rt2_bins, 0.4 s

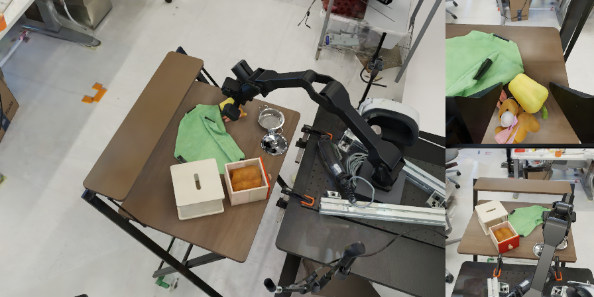R 600 -138 27, 60 5 -80, 8 -100 0, 82. Camera 214 801 1297, 21 -50 -84, -92 -39 0

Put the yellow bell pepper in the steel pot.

0 129 127 128 128 127 128 69
